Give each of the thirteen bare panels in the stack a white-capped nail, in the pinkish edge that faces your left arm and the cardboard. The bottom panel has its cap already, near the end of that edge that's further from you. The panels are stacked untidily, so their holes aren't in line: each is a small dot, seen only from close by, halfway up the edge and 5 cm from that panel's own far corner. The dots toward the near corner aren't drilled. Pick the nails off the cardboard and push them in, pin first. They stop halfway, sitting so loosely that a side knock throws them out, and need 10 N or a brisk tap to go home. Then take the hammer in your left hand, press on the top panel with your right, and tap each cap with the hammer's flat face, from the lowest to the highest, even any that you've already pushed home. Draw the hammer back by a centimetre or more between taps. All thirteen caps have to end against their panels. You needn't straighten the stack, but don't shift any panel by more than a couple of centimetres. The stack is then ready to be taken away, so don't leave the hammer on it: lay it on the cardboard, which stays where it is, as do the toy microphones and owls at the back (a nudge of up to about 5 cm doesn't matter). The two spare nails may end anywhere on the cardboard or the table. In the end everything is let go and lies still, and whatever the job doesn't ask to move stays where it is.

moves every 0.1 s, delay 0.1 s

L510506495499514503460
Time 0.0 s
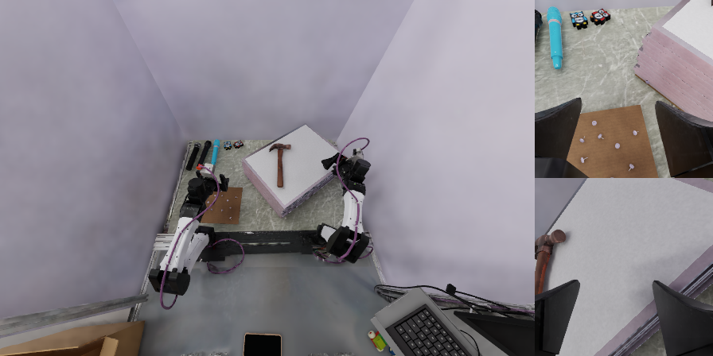C560 R591683380483533593586552497087 L445691360525528593597490477087

L521511490498528505460
L521523489495539511460
L517531488494545515472
L514540490492549519477
L512538490494552520488
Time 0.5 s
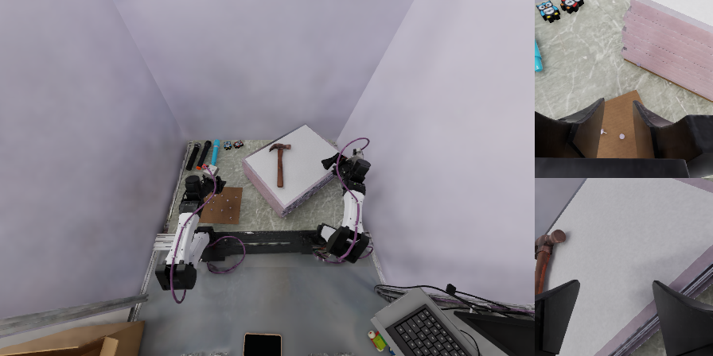C560 R591683380483533593586552497087 L447702359548542577586495448022

L513535489496555521500
L512535487497556521500
L513536485496554519500
L514538482494552517500
L518534488497540511500
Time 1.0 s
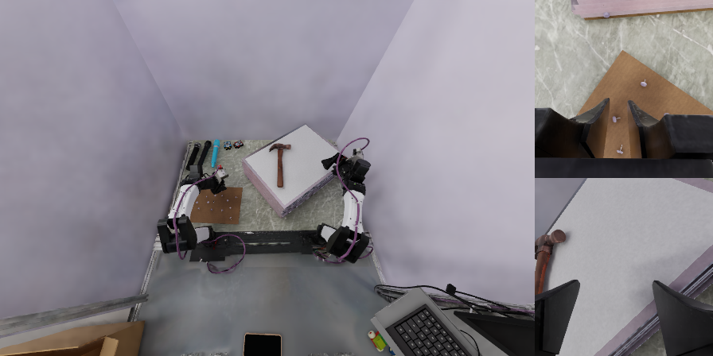C560 R591683380483533593586552497087 L449720358568566533542502409022

L520530495500529506500
L516526494501517502500
L514524492499509500500
L510521489497505499500
L508518487495504499500
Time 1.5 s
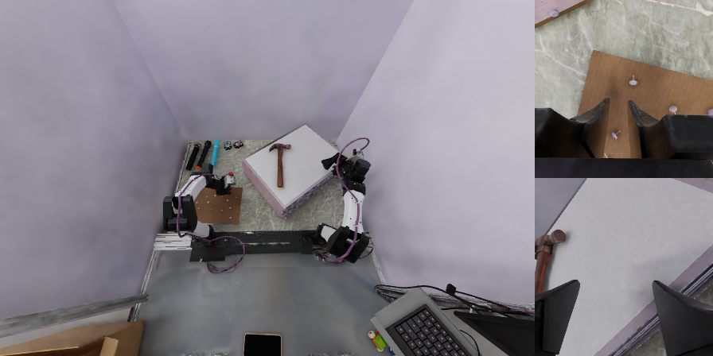C560 R591683380483533593586552497087 L454731356570570514519501402022

L505510491496502499500
L504505493498502499500
L503503493
L503503493498502499500
L503502493497502499500
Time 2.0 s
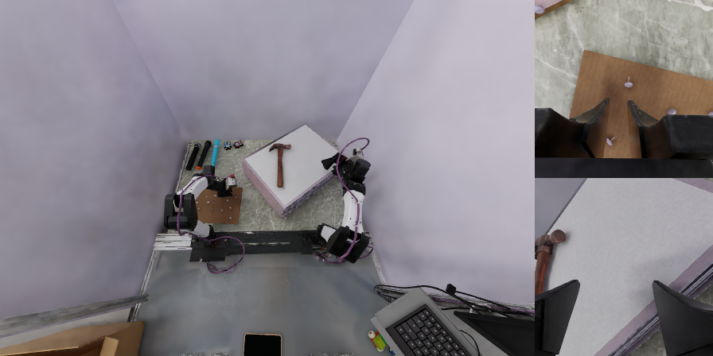C560 R591683380483533593586552497087 L455733355570571513518500402022

L503502493498502499500
L503502493497501499500
L503502493497501499500
L502501495
L502500497
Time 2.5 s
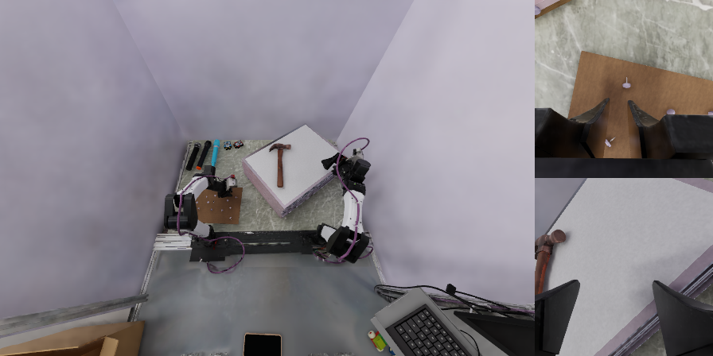C560 R591683380483533593586552497087 L455733355570571512517500401022

L501500497
L501499498
hold
hold
hold
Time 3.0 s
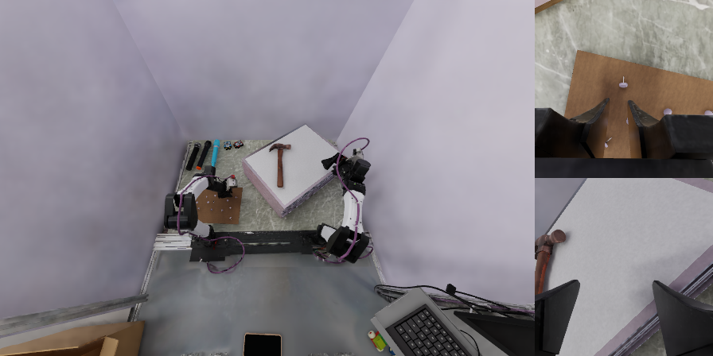C560 R591683380483533593586552497087 L455733354570571510517498401022

hold
L501499501
hold
hold
hold
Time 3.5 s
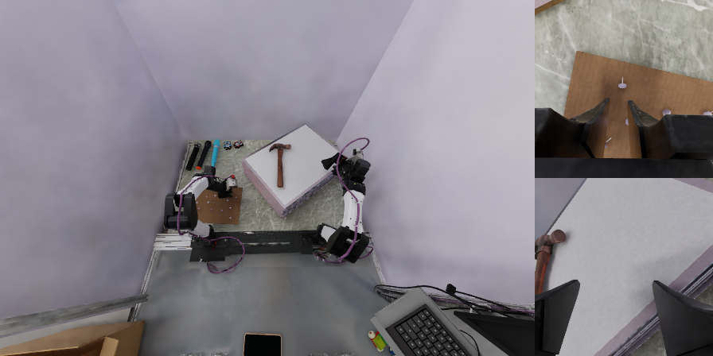C560 R591683380483533593586552497087 L456733354570570510517498401022

L507510500
L514521499
L513521498
L508514501
L501504508503497500500
L499500509503497500500
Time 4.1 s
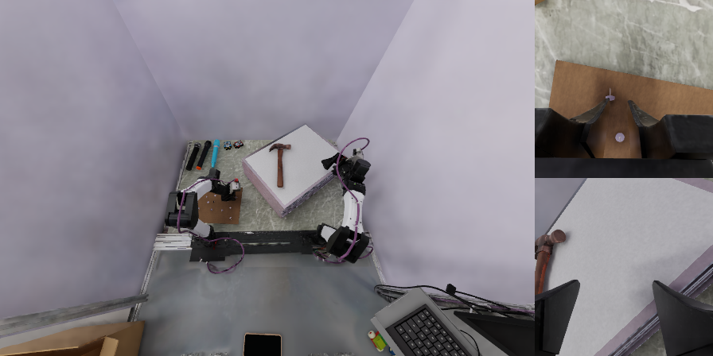C560 R591683380483533593586552497087 L460738351571570507514496401022

L500505506502497500500
L502510504
L502511503
L502511503
L501506504
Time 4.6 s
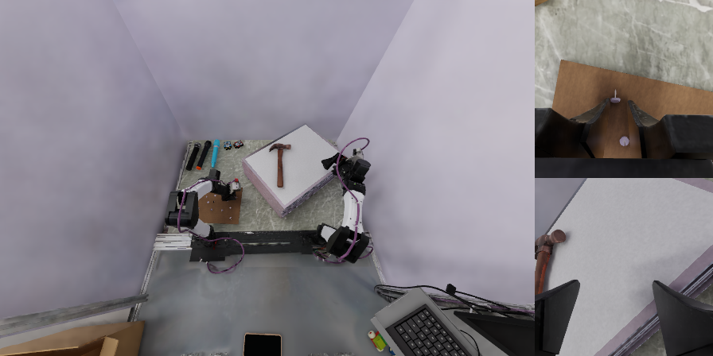C560 R591683380483533593586552497087 L460741352571570509516497401022

L501504504
L501502503
L500502501
L500502501
L500502501
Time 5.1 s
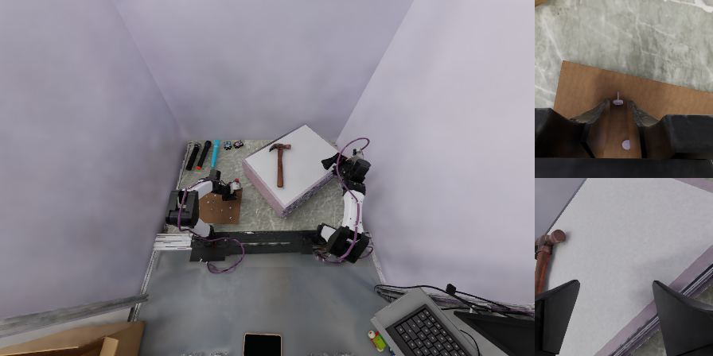C560 R591683380483533593586552497087 L460741353571569510517498401022

L500502500
L500502500
L499502500
hold
hold
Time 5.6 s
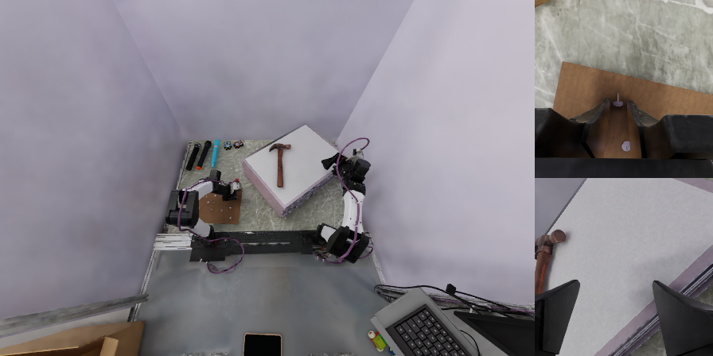C560 R591683380483533593586552497087 L460742353571569511517498401022

hold
L498500500
L497500500
L498500500500500501494
L498500500500500501494
L499500500500500501489
L498499500500500501491
L499499500500500501492
L499499500500500500494
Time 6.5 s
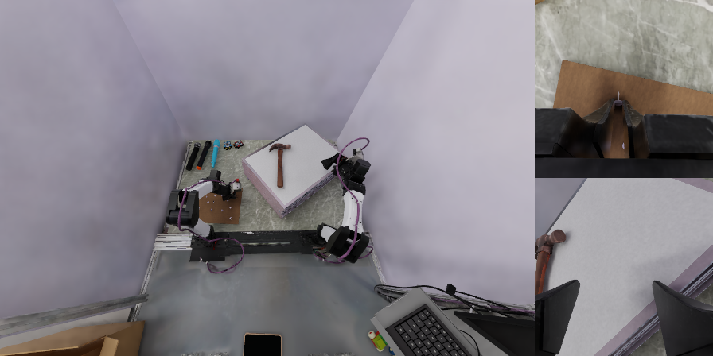C560 R591683380483533593586552497087 L460742353571570511517498402010

L499499500500500500495
L499499500500500500495
L500490498499500500504
L501480496498500500500
L504456510502495493500
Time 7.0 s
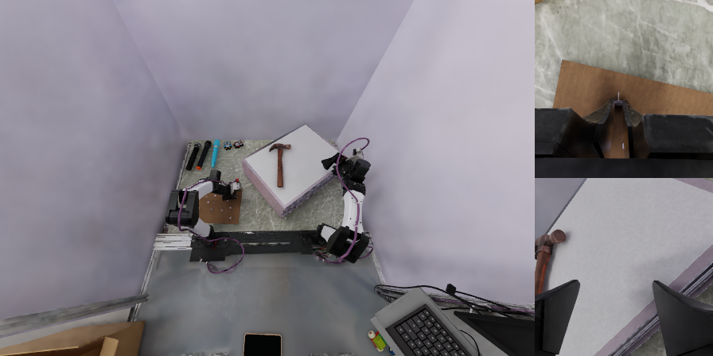C560 R591683380483533593586552497087 L460742352571570509517496402010

L507433527508489487500
L500421540514478479500
L492420543517470472500
L487431535515468470500
L488442528514469471500
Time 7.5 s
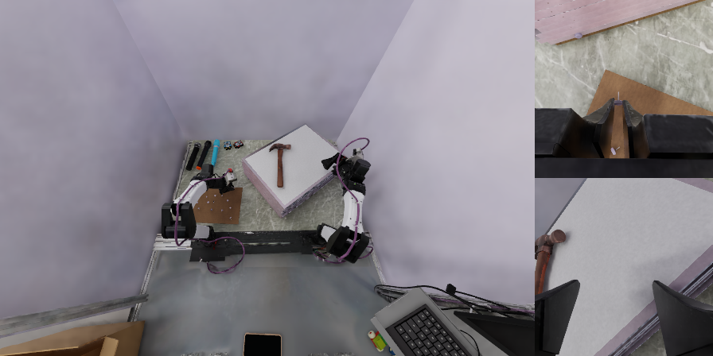C560 R591683380483533593586552497087 L456720363574555538543505410010

L495462513509478476500
L498476503505484482500
L500483501504492488500
L501486502504496492500
L501487505505499495500
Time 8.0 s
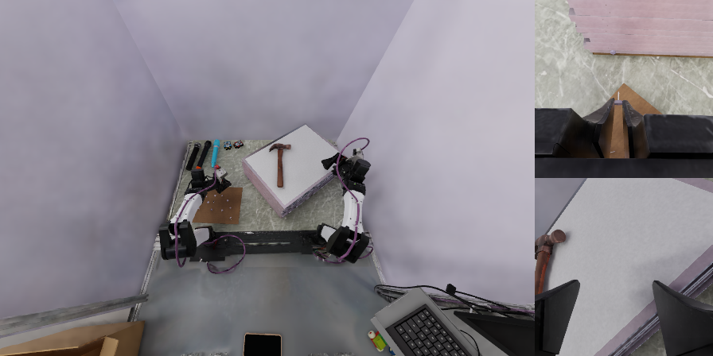C560 R591683380483533593586552497087 L455713364572540556562498422010

L501489504505500496500
L501491503505501497500
L501491503505501497500
L501492502504501498500
L501494502503501499500
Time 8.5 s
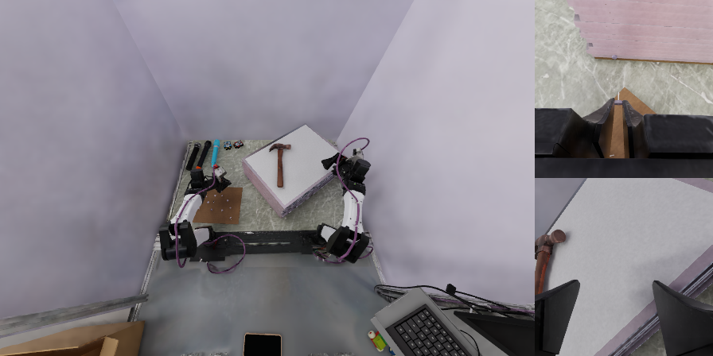C560 R591683380483533593586552497087 L455712365573537557562498422010

L501496501
hold
hold
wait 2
L502497516506498501500
L504493532513496501500
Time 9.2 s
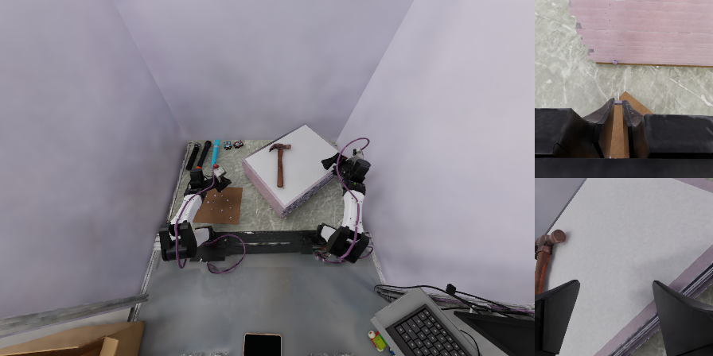C560 R591683380483533593586552497087 L455710365574535558562499421010

L513506541513496500500
L520523543509497500500
L524541540503497500500
L524547539502496500500
L520549529498497501500
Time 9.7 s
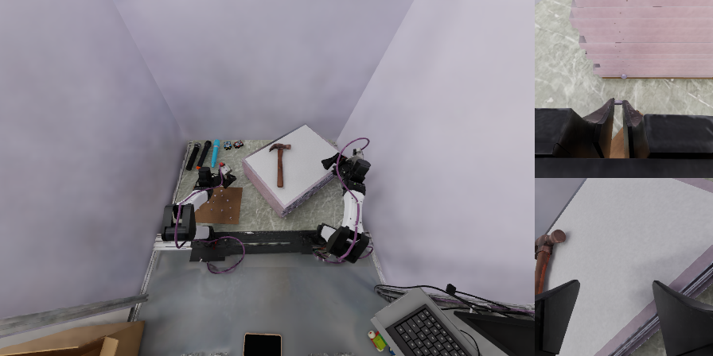C560 R591683380483533593586552497087 L463722377575532558561502421010

L516550519494498502500
L508530512496497502500
L503513510500497502500
L501498511503497501500
L501496510504498501500
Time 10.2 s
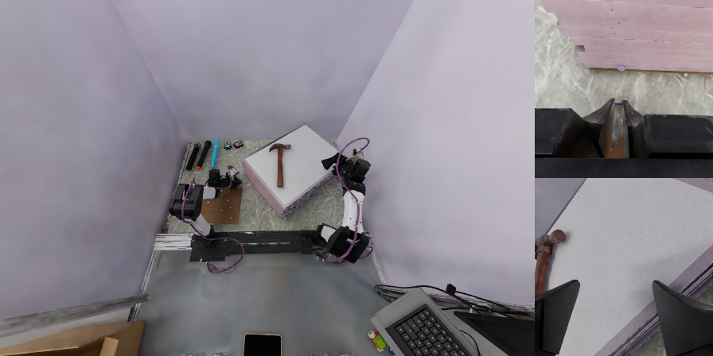C560 R591683380483533593586552497087 L467735379575536556561496421010

L501498508503498501500
L501499507502498501500
L500500506
L500501505
L500501504
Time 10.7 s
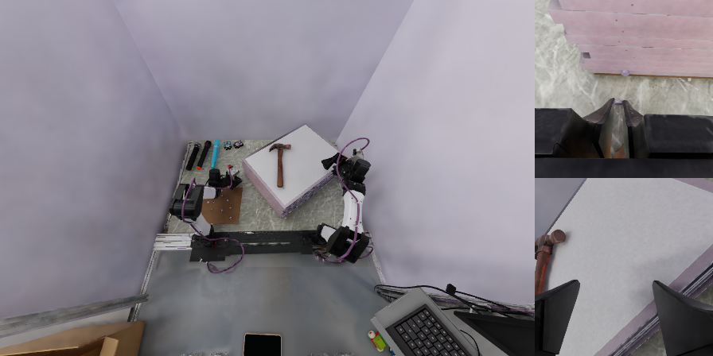C560 R591683380483533593586552497087 L467734381573536558562498422010

L500499503
L500497503
L500497502
L500498500
L500500499
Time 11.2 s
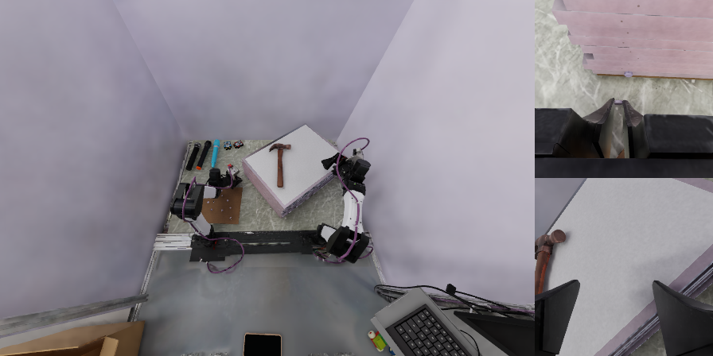C560 R591683380483533593586552497087 L467734382573536558563499422010

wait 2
L502499501501500500500
L503498504502499500500
L507499506
L510500507
L513502508
L513502509
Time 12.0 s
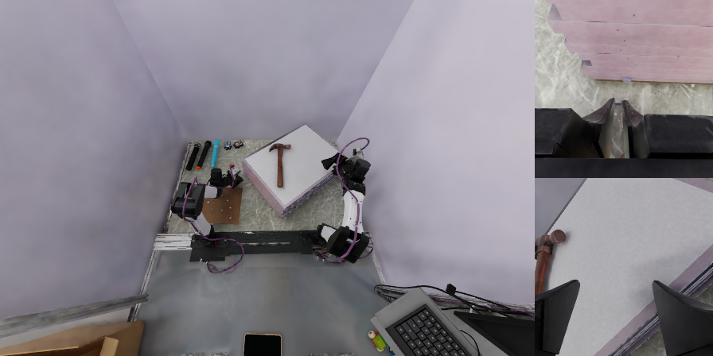C560 R591683380483533593586552497087 L470734383573535558562500422010

L511501508
L508500507500499500500
L503499506
L501499505
L500501503
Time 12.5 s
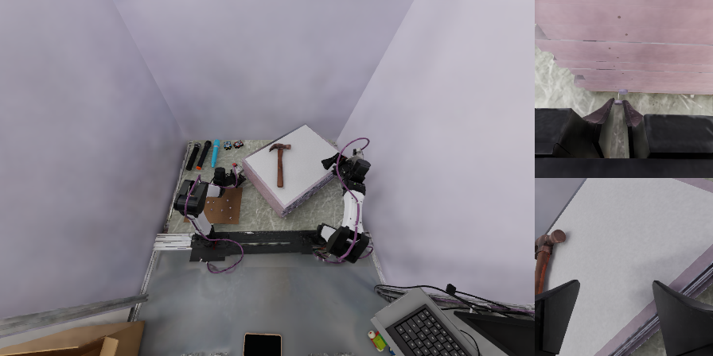C560 R591683380483533593586552497087 L473734385573534558562500422010

L500503501
L500503501
L500502501
hold
hold
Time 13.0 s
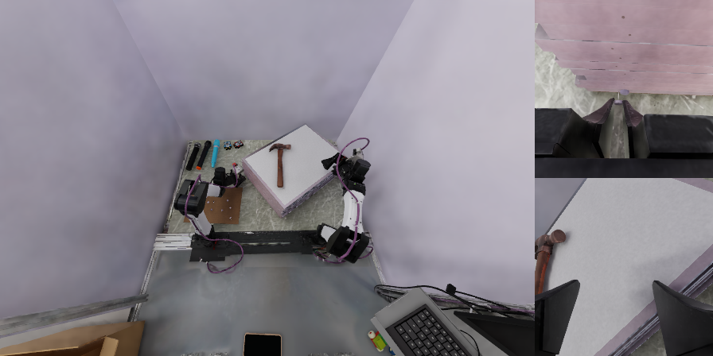C560 R591683380483533593586552497087 L473735385573535559563500422010

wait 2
L502499503
L504498505
L504499504
L502500502
L502500501
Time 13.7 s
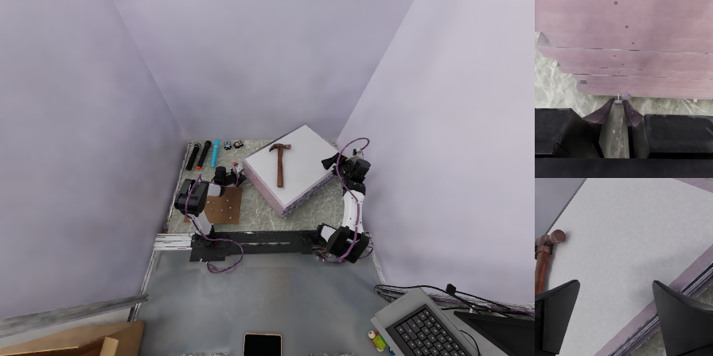C560 R591683380483533593586552497087 L473734386573535559563500422010

L502500501
L502500501
L502500501
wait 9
L502500501
L502500502
L502500501
L502500501
L502500502
L502500502
L502500502
L502500501
L502500501
L502500501
L502500501
L502500501
L502500501
L502500502
L502500501
L502500501
L502500501
L502500501
L503500502
L503500502
L503500502
L503500502
L503500501
L503500501
L503500501
L503500501
L503500501
L503500501
L503500501
L503500501
L503500501
L503500501
L503500501
L503500501
L503500502
L503500502
L503500502
L503500502
L503500502
L503500502
L503500502
L503500502
L503500502
L503500502
L503500502
L503500502
L503500501
L503499502
L503499502
L503500502
L503500502
L503499502
L502498501
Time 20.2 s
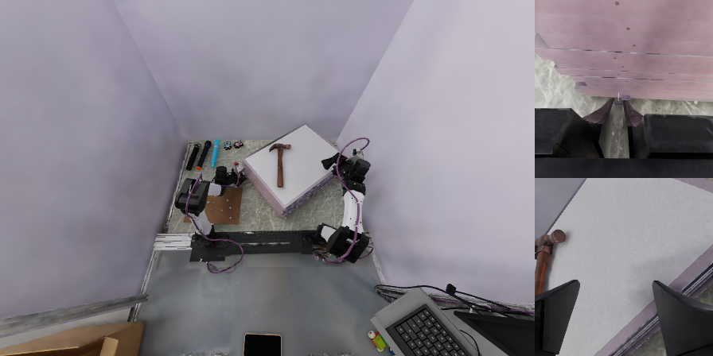C560 R591683380483533593586552497087 L475735387573536559563499422010

L499498499
L499498499
L499498499
L499498499
L499498499
L499498499
L499498499
L500498498
L500498498
L500498498
L500499499
L500498498
L501499498
L500499498
hold
L501498500
L503497501
L503497501
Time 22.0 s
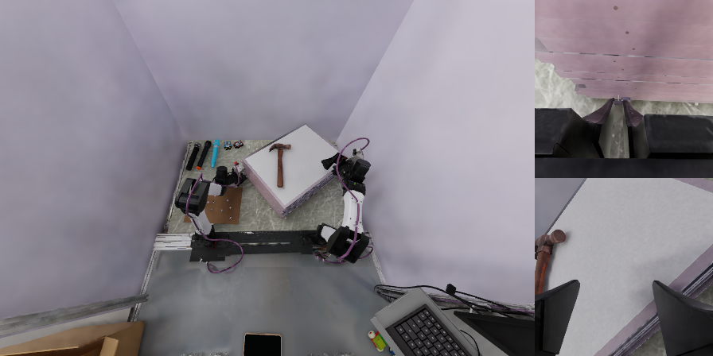C560 R591683380483533593586552497087 L474735387572536559563499423010

L502497501
L502498501
L502497501
L502497501
L502497501
L502498501
L501498501
L501497502
L501498502
L501498502
L501498502
L501498502
L506498504500500500490
L510499507
L513499510
L515499511
L514499511
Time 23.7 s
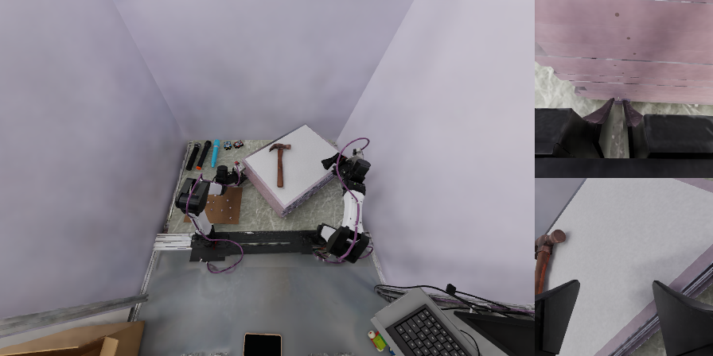C560 R591683380483533593586552497087 L475735387572537559563499423010

L512499510
L510499508502501498491
L510499508502501498491
L510499508502501498491
L510499508502501498491
L510499508
L510499508502501498491
L510499508502501498491
L510499508502501498491
L510499508502501498491
L510499508502501498491
L510499508502501498491
L505499504503501498504
L500499500503501498500
L497498496503502498500
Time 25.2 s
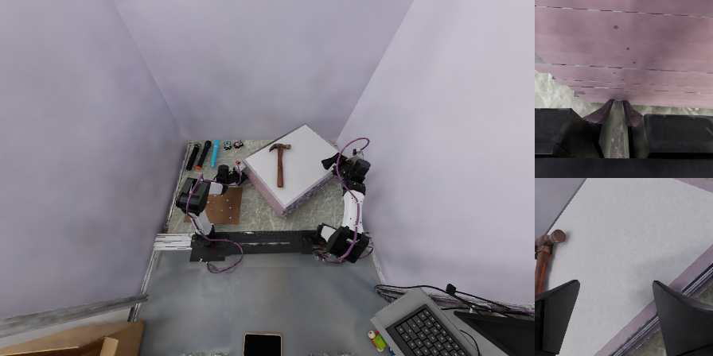C560 R591683380483533593586552497087 L476735388572538559564499423010

L494497492503503498500
L481497485501500501500
L470497476499498504500
L460494468494493507500
L458493466490490510500
L457509462482486515500
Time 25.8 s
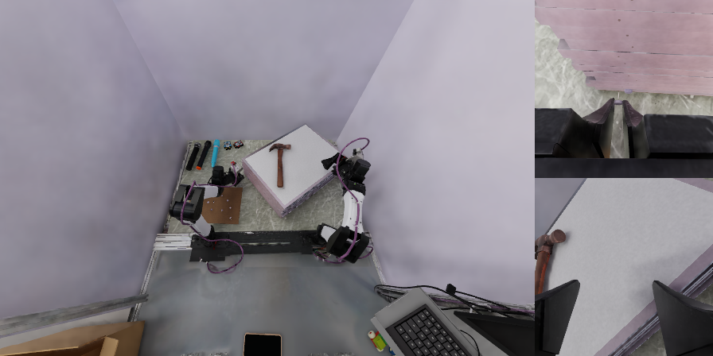C560 R591683380483533593586552497087 L469724383569535563566505425010

L452530455474482519500
L447546450468480521500
L445551447466478521500
L454553458473482517500
L465551471480487512500
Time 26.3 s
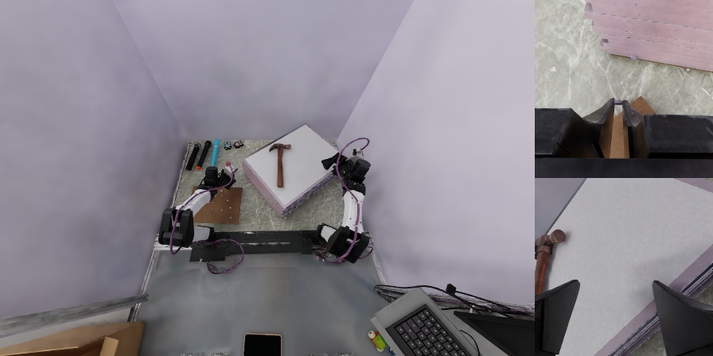C560 R591683380483533593586552497087 L457723372552556565577504436010

L475553479485491509500
L480555481486493507500
L484553482486495506500
L485547484487495506500
L486537488490496505500
